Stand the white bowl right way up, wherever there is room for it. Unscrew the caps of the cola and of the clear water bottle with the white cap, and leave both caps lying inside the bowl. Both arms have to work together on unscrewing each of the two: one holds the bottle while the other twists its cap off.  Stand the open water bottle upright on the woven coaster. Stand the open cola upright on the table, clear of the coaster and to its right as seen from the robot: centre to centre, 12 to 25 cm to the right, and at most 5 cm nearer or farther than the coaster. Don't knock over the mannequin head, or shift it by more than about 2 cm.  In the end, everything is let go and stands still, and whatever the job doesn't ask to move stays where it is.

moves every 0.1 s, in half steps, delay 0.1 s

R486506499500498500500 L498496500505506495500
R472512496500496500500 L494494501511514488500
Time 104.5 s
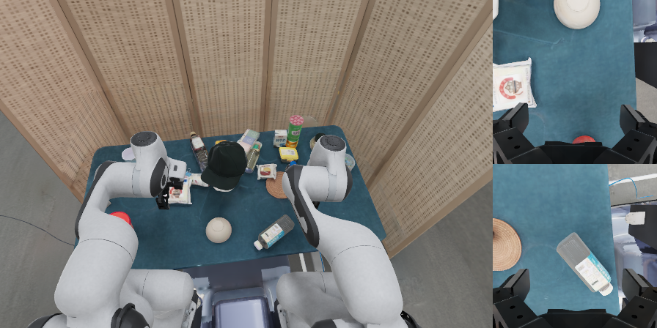C556 R558734368499600501500501400085e557650249 L431734368500600499500499400085e432650251

R446522492500490500500 L490490500519524480500
R424532490500488500500 L490488498526530473500
R408540488500486500500 L493488494530534468500
R402544489502486500500 L498490491532536466500
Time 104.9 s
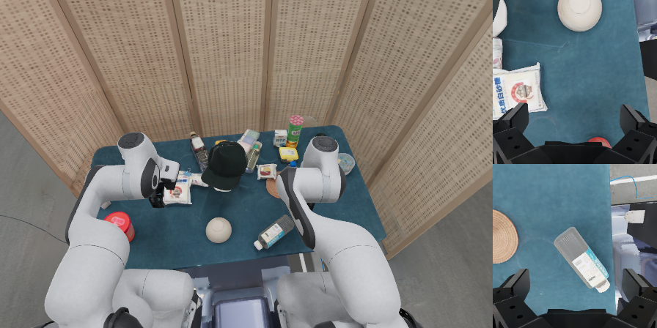C556 R552735367499600500505500400085e558650249 L428732369507600505490506401085e429652247

R400546489502486500500 L502490490534538466500
R402548491500486502500 L504490491534538466500
R404550491500488502500 L506490491534538466500
R403552493500488502500 L506490493534538466500
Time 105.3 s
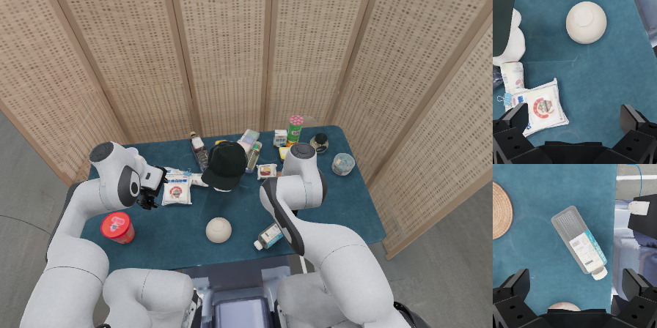C556 R539740365500600501514501401085e560650250 L425729369524596516475522406085e423657240

R405556494500488502500 L505490495534538464500
R405558494500488502500 L507488497534538464500
R405560496498488502500 L507486497534538464500
R405560496498488502500 L506484499534538466500
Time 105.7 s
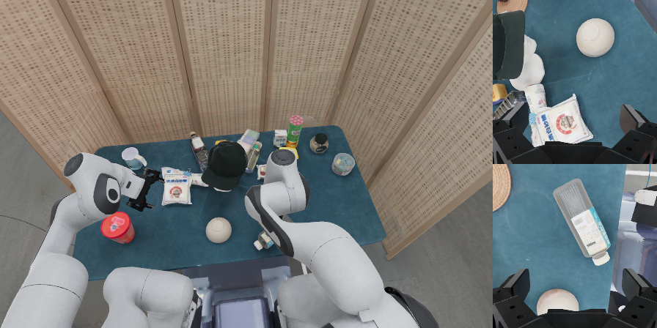C556 R525747364500600501522501402085e560648254 L423727368542588524463540416085e416662235

R406562498498488502500 L507484497534538466500
R406562500498488502500 L505480497534538466500
R405562502498488502500 L503476497532538466500
R403562504498488502500 L501472496532538466500
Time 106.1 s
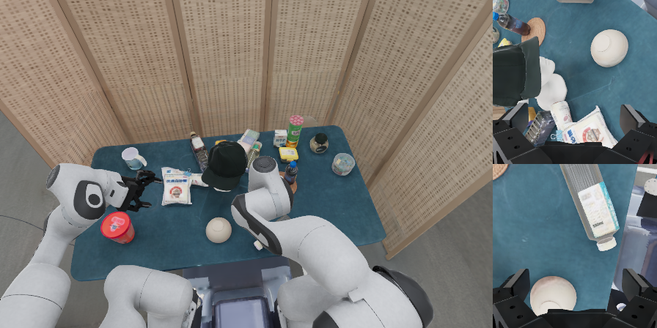C556 R513754363500600502529501404085e558645262 L421726368558576528457558431085e407667233

R403564505498488502500 L499470496530540466500
R402564507496490501500 L497470495530540466500
R402568509496490501500 L495468495530540466500
R403570512496490501500 L495468495530540466500
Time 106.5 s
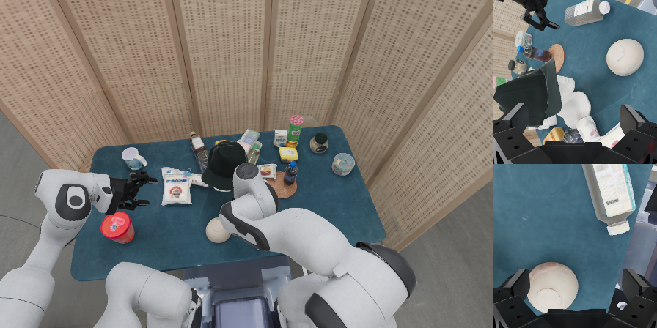C556 R501762363500600502536502407085e554642273 L420724368573562527456574449085e397672234

R405572512496490501500 L493468494530540466500
R407574515498488502500 L493468494532540466500
R409576515498488502500 L491466494532540464500
R415572514498490500500 L491468494530538466500
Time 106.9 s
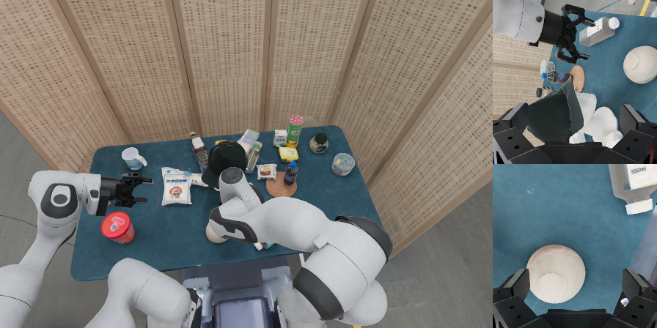C556 R489771364500600501542501409085e549642286 L418721367586547520460586468085e386677237

R432558512496494499500 L493470496522530472500
R438552513498494502500 L495472497520526476500
R446544513 L495474495519524478500
R450540512500496502500 L495476493517522479500
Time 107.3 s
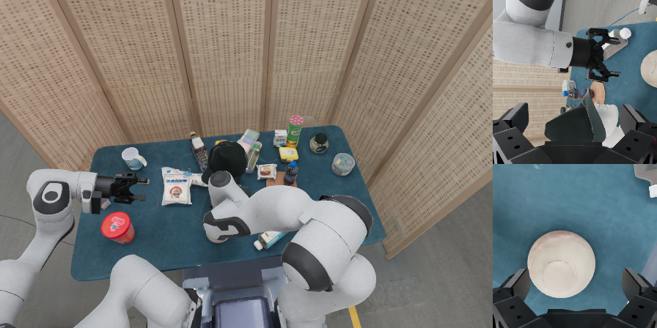C556 R481779365501600501547500411085e544643298 L417719367593535512467593483085e377683242

R455536509 L495480495514518481500
R462530506500498502500 L495482495512516484500
R466526505500498502500 L497482495511514486500
R470522506 L497484493511514486500
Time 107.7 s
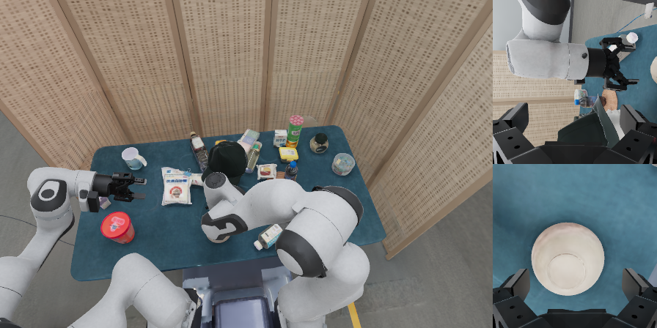C556 R477782366500600500548500412085e542644304 L416718367595530507471595490085e373686245

R470522506500498500500 L497484493511512486500
R470522506 L497486495509512486500
R468522505 L497486495509512486500
R472520504500498502500 L497486495507512487500
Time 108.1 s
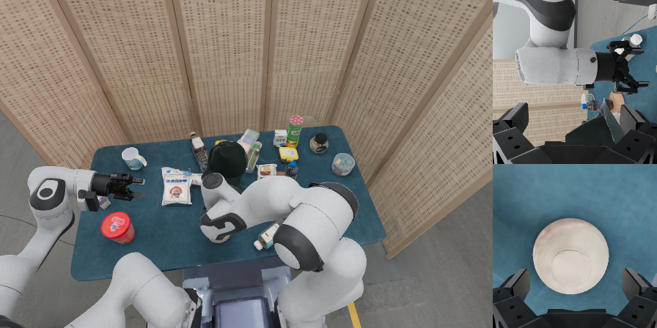C556 R475785366501600500549500413085e540646308 L415717367597526504474597496085e370688246

R479516504 L499488496506510489500
R485512505 L499488496504508491500
R487508505 L501490496504506493500
R487508505 L499492494503504495500
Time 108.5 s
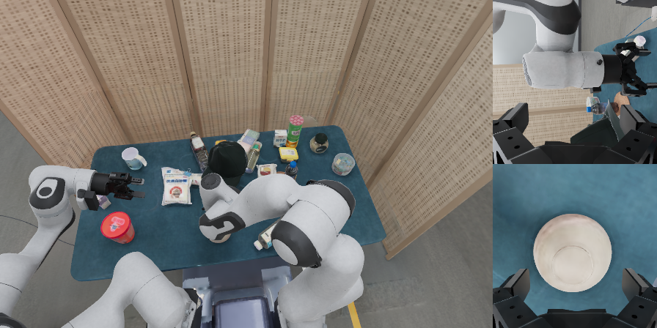C556 R473786366501600500550499413085e539646310 L415716367597523501477597498085e369690248

R489506506 L501492494503504495500
R489508504 L501492496501504494500
R494506501 L500494498
R496504501
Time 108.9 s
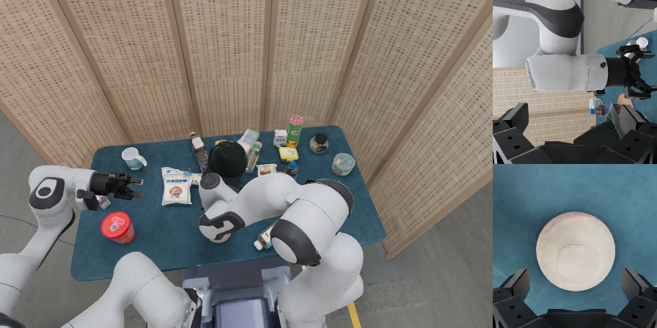C556 R472787367500600500550500414085e539647311 L415715366598522500478598500085e368691248

hold
hold
hold
hold
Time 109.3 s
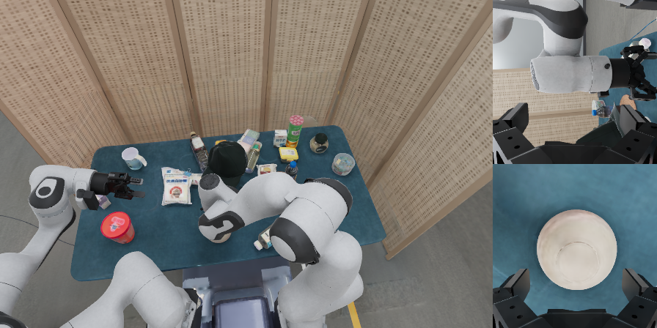C556 R471787367500600500550500413085e539647312 L415715366598520499480598500085e368691248

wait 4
R502512498500500500488
R503524497500500500488
R503534497500500500485
R501540494500500500494
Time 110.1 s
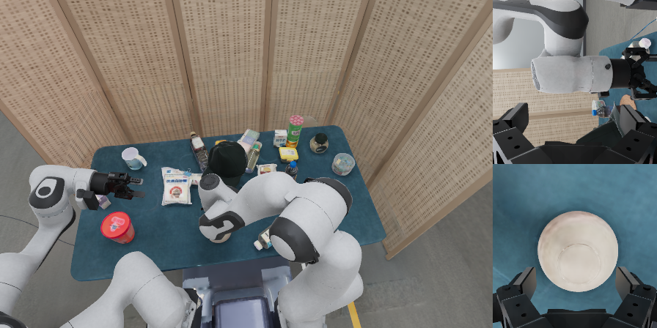C556 R471788367500600500550500414073e538648312 L415715366598520499480598500085e368691248

R502538492498500500492
R501534494
R501526496
R500520498
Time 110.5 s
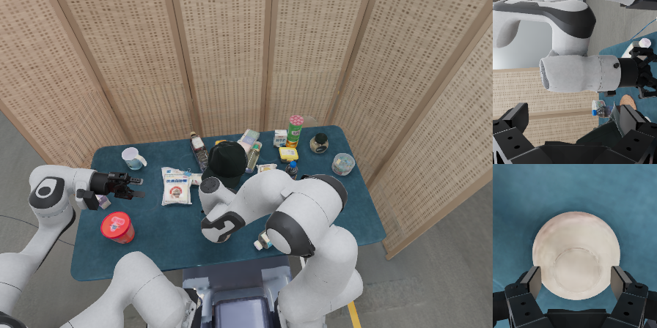C556 R472793367501600500550500414065e537649316 L415715366598520499480598500085e368691248

R498514498
R498508500
R498506500
R498504500
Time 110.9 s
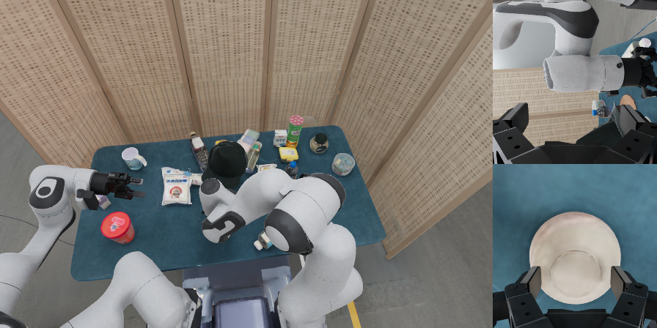C556 R472794366501600500550499414065e536650317 L415715366598520499480598500085e368691248

hold
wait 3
R500502500500500500460
R500502500500500500460
R500502500500500500460
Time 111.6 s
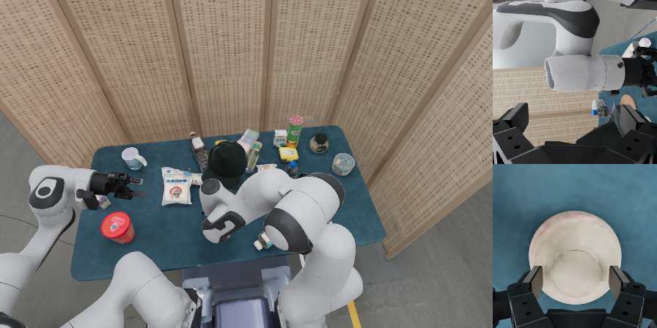C556 R472795366500600500550499414057e536650318 L415715366598520499480598500085e368691248

R500500500500500500460
R502502498500500500460
R502502498500500500460
R502472498500500500460
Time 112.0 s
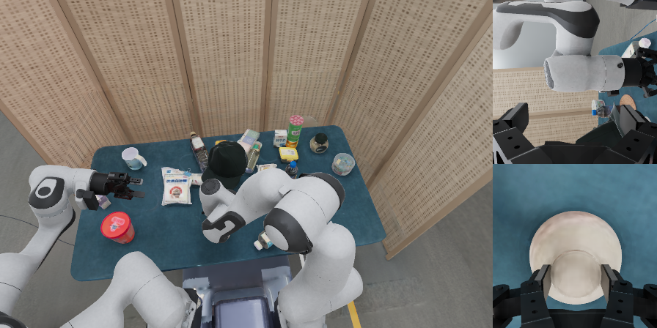C556 R471795367500600500550500414046e536650318 L415715366598520499480598500085e368691248

R502442498
R500398498499502504490
R499356496498502508490
R495338495496504520490
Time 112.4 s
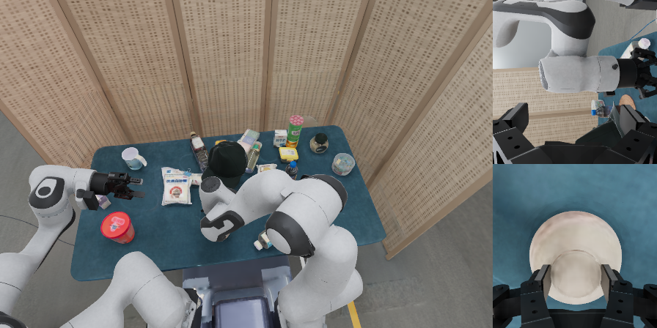C556 R470790367498600499548500412046e538648314 L415715366598521499479598500085e368691248

R495336493494504529490
R496368489490506539490
R497402485489506543490
R498434483488506546490
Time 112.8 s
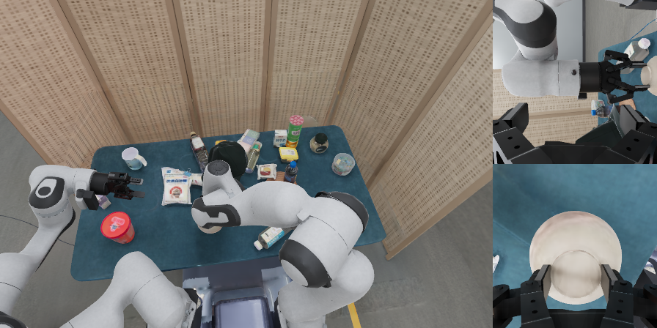C556 R466769368482598497543505410046e543643299 L415715366598521499479598500085e368691248

R498452483488506546490
R494456482487506548490
R486454481487506548490
R480448479487506550490
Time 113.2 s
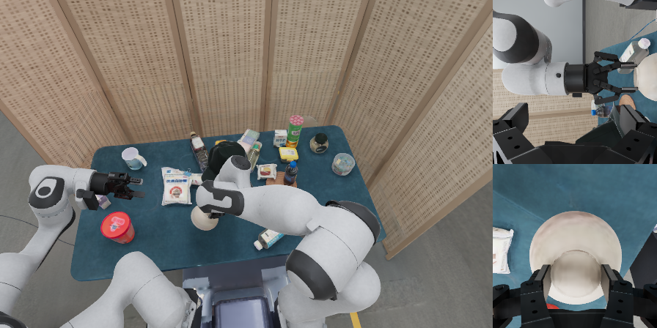C556 R465763369462592493536508407046e546642293 L415715366598521499479598500085e368691248

R478444479489508553490
R476442480491508553490
R476440480490508555490
R474438480490506555490
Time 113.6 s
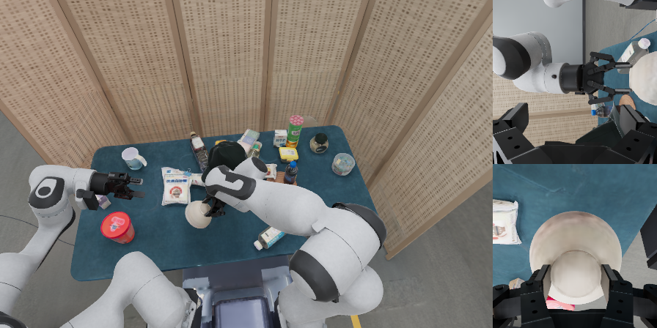C556 R462757368438578490526508404046e549642292 L415715366598521499479598500085e368691248

R473438482492508556490
R473436484494508556490
R473434484494508556490
R471434483494510558490
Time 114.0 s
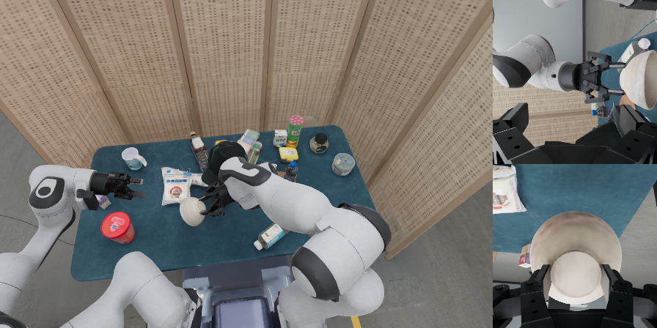C556 R458751368420559490518507402046e550642292 L415715366598521499479598500085e368691248

R472432486494510558490
R472432490496510558490
R471434492496512558490
R470434496496512558490
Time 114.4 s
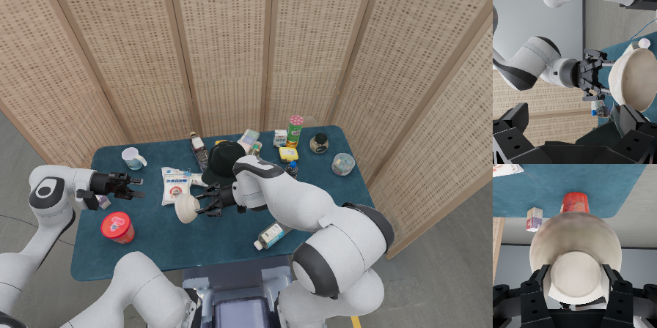C556 R455744367407537492510503401046e551642293 L415715366598521499479598500085e368691248

R472436496496514558490
R476442499496512554490
R479446502500512549490
R485458503503510535490
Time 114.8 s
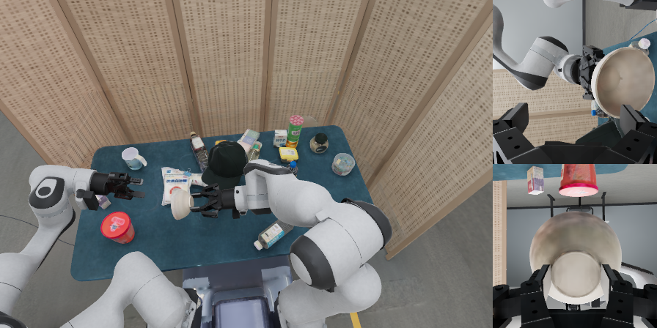C556 R452739366401515496504498400046e550642296 L415715366598521499479598500085e368691248

R489464504505506524490
R493468503509504516490
R493466503509504514490
R493466503509504514490
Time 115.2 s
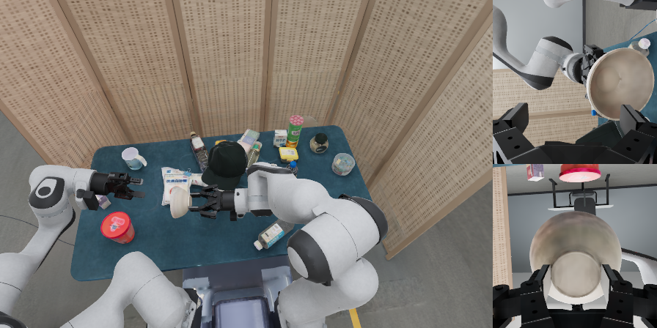C556 R451738366400506498501496400046e549642299 L415715366598521499479598500085e368691248

R494468501509504514490
R496474499508502510490
R498484498505502505490
R501490496
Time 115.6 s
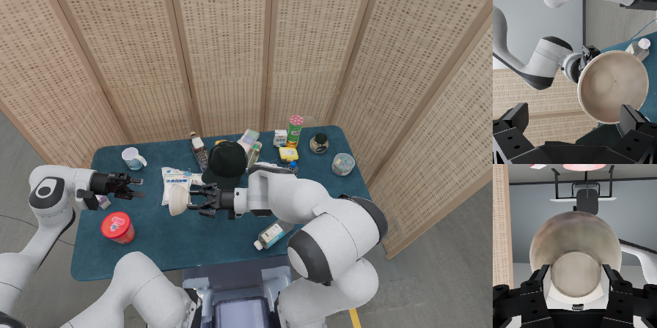C556 R450735367400501500500499400046e549642299 L415715366598521499479598500085e368691248

R503494497
R503496495
R503498497
hold
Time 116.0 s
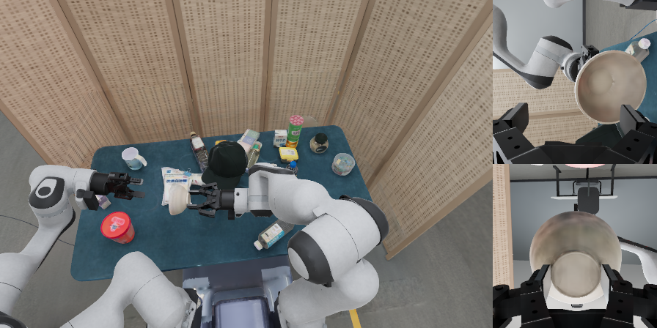C556 R450734366400500500500500400046e550642298 L415715366598521499479598500085e368691248

hold
hold
hold
hold
L529506500500500500477
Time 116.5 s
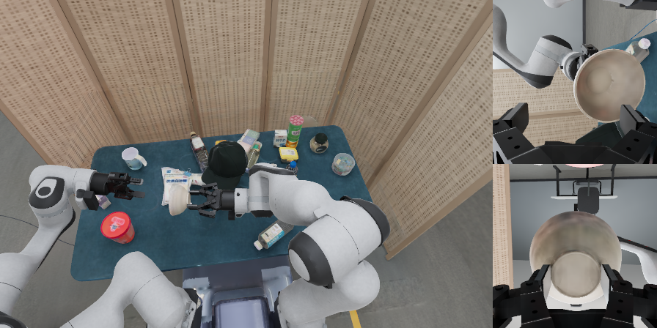C556 R450733366400500500500500400046e550642297 L415715366598521499479598500085e368691248

L555512502500500500477
L577518502502498500468
L589520505502498500478
L579518505502496500481
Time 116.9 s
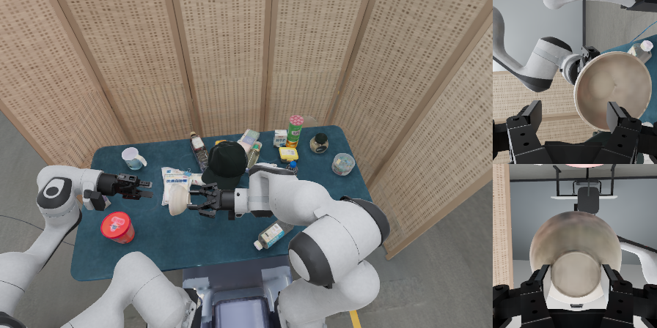C556 R450733366400500500500500400046e550642297 L420716366598521498479598500061e368691248

L566516506502496500491
L550512507502496498489
L541510507
L533508507504496499500
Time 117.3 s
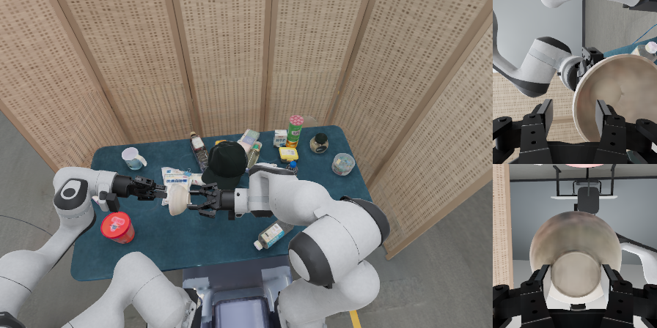C556 R450733366400500500500500400046e550642297 L432719365598521497479598499040e369690248

L529506508504496499500
L523502507504496499500
L519500508506496499500e495518495
L512500509506496499500e495518495
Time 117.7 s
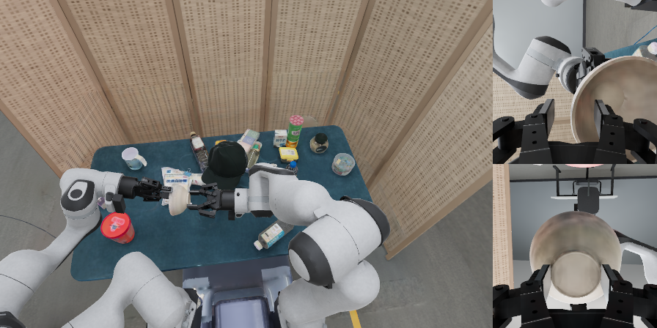C556 R450733366400500500500500400046e550642297 L436720365598521497479598498038e369690248

L506498510506496499500
L502498509504496499500
L502496509504496499500
L502498509504496499461
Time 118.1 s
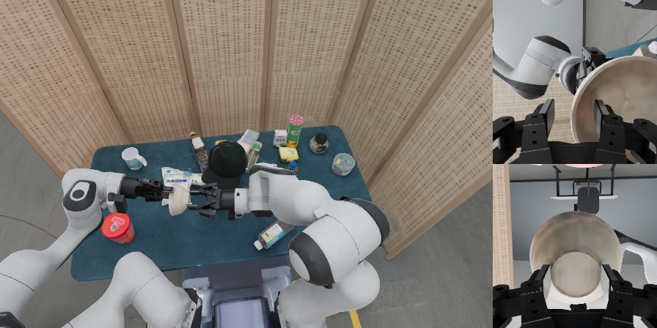C556 R450733366400500500500500400046e550642297 L437720365598521498479598498038e369690248

L502498509504496499461
L503498505504498499466
L502498502504498501475
R500500500500500500539 L502500500502500500485
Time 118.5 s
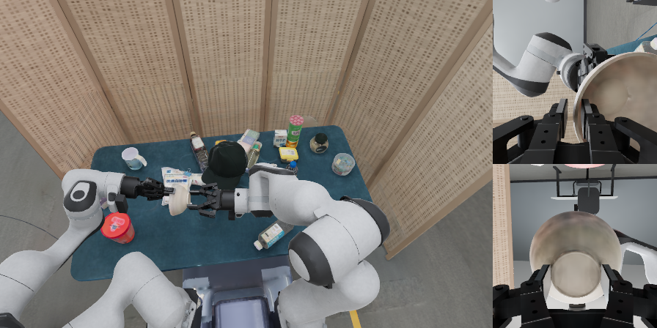C556 R450733366400500501499500400046e550642297 L438720366598520500480598499010e368691247

R500502498500498500539 L500498500502500500494
R502502498502498500539 L500500500502500500494
R504502499502498500532 L500500500502500500494
R525502499502500500524
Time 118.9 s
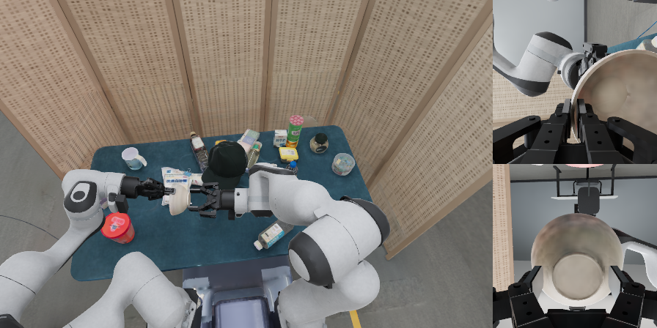C556 R450733366400500501499500400065e550642297 L438720366598520500480598500005e368692247

R543502499502500500516 L498504500
R571504501500500500507 L498504500
R594502500 L498504500
R583496495
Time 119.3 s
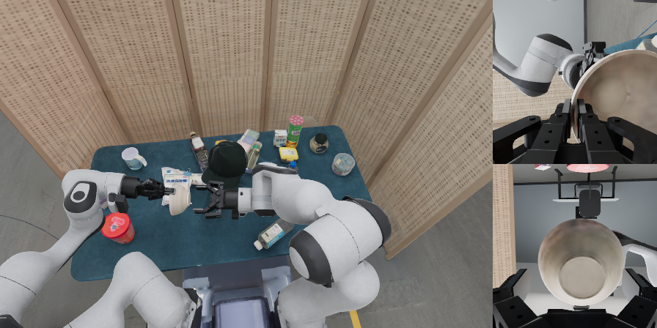C556 R455735368400502501499500400085e551642298 L438720366598520500480598501005e368693247

R587494496500504502500 L511514498497500512494
R587494494500504502500 L525524497498500520494
R574492489 L528526496497500522494
R581496495500506502500 L540538494498500530494
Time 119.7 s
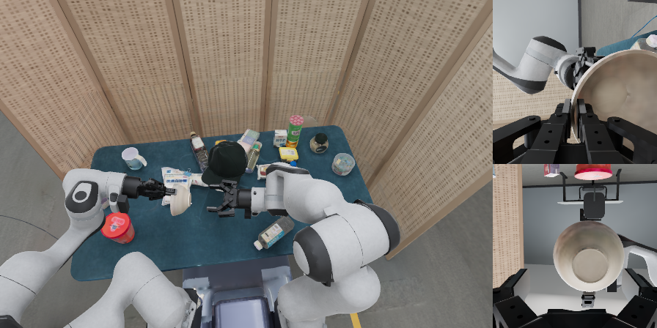C556 R467737370400503504496499400084e553642297 L440721366597524500476597501005e369692247

R586500500498508500500 L547552492497500540494
R574500500498506500500 L542550493496500538494
R577502504498508500500 L547556492495500542494
R580506509498510500500 L549562492495500544494
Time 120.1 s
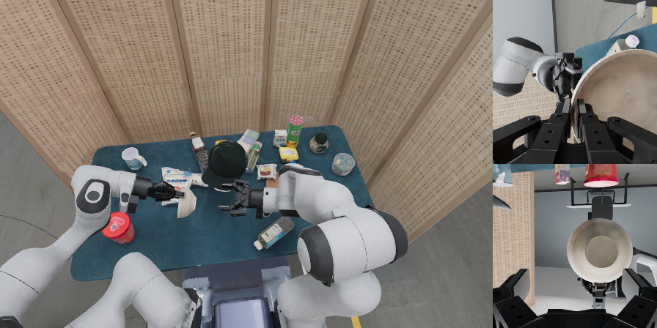C556 R478739373401505509491499400084e556642295 L446725365592540500460592502005e371687247

R567504504498510502500 L540554494496498538494
R572508507498512502500 L542558493495498542494
R576510508498512500500 L544562493497498544494
R564508506498508500500 L536554494496500538494
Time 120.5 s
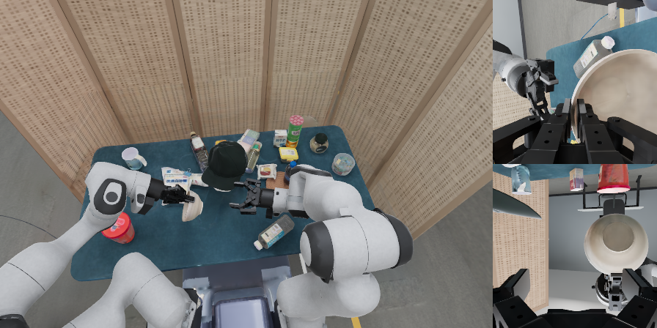C556 R488742377402507516484498401084e557641295 L454732364582557501443582502005e375680248

R572510509498510500500 L541558492495500542494
R575514514498512498500 L544560493497500544494
R563514510498510498500 L538552496496500538494
R569520513498512498500 L544556495495500542494
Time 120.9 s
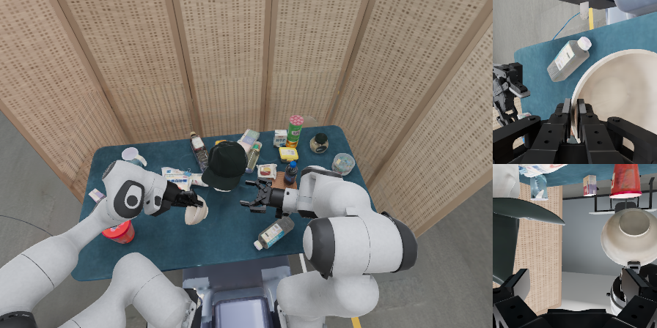C556 R499744381403509523477497403084e559642295 L460738363570572501428570501005e380673250

R574526516497512495500 L548558496497500544494
R563526512499510496500 L543552499496500538494
R570528517499510496500 L550554496495502542494
R573528522499512496500 L552558497497502544494
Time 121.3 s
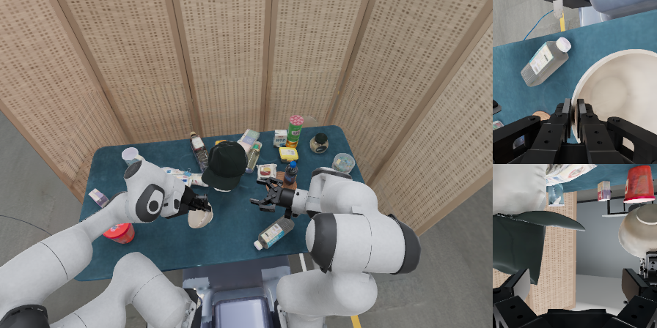C556 R509746384405511530469496405084e561642296 L467745362555584502416555501005e385665255

R563526520499508494500 L543550499495502540494
R571528524499510494500 L547554498497500542494
R574530526502510492500 L549558500496500546494
R564526524501508494500 L542548503495500540494
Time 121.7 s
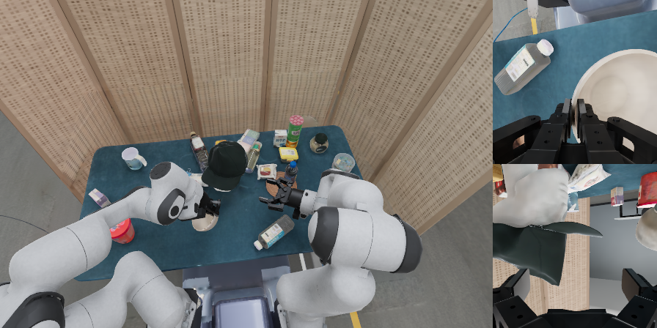C556 R519749388408514537462494408084e562642298 L474751360538593502407538500005e392656262

R570528525501510494500 L551550503495502542494
R574530528500510492500 L554552506496502546494
R563528522502508492500 L547544508497502540494
R568528525502510492500 L555552510497500544494
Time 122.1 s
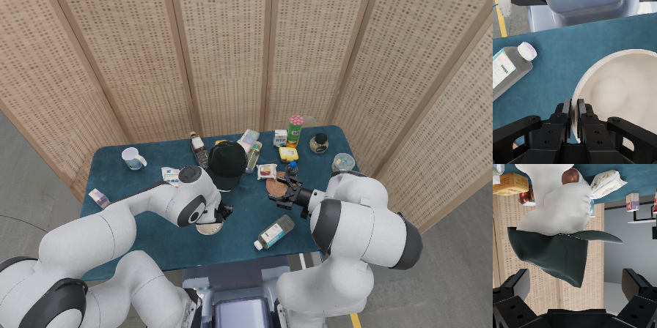C556 R530753392411516543455494411084e564643302 L480758358519598501402519500005e403649270

R574530526500510492500 L559562509496500546494
R565528522499508494500 L551556509495500540494
R562528524501508494500 L550570507496502538494
R558528523501508494500 L545582508494500536494
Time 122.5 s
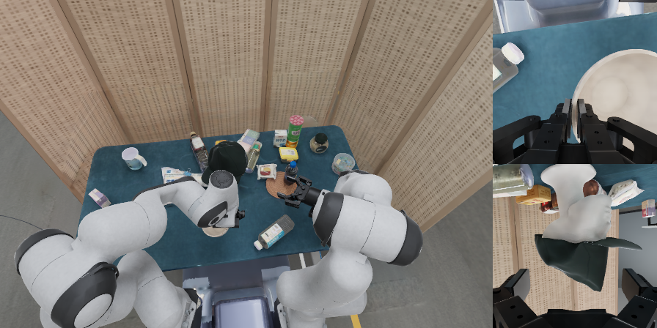C556 R540756396415519549449494414084e565644305 L487765358501600502400501500005e417643280

R560528525501508494500 L543594507496500536494
R547524518501506494500 L537578508496500528494
R552528526499508494500 L533586509495500522494
R559534531500512492500 L528592510496500518494
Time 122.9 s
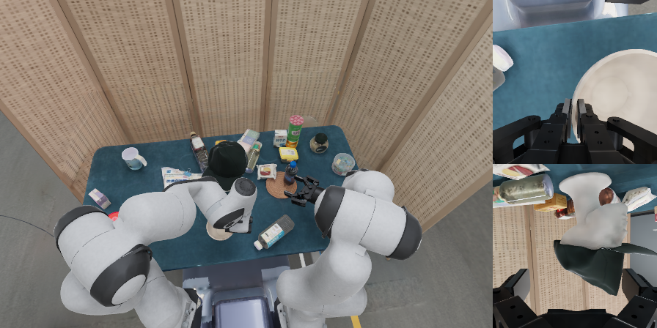C556 R547759399418521553445494417084e567645309 L490774357488599501401488500005e430641290

R556532533500512492500 L523586509497500514494
R561540542500516492500 L519580506497502512494
R563548550500520492500 L517572506498502510494
R552544544502518492500 L513556505498502508494
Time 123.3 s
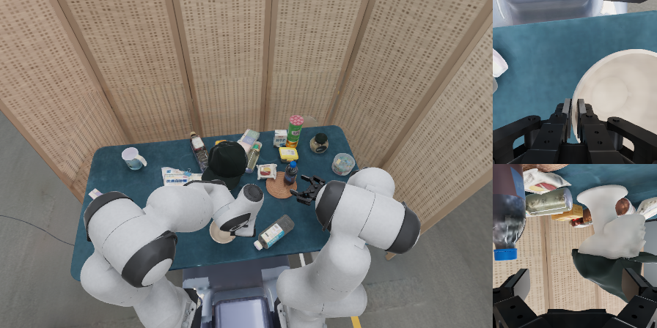C556 R556764404423526559438495421084e568646314 L493786357482598500402482500005e442643299

R542554550500520492500 L511548504499500506494
R537562555500520490500 L511546504
R528556551500518490500 L509538504
R510556549500516490500 L509536504
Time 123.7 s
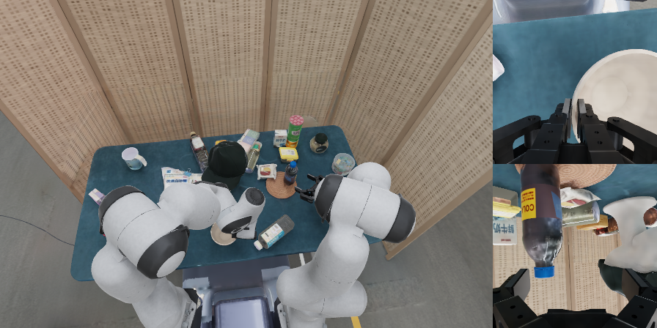C556 R563770411431529567430496429084e569649320 L493792358481598500402481500005e447644303

R498554547500514492500 L509532506
R493548543500512492500 L507528506
R492542539500510492500 L507526506
R495532532500506492500 L507522504
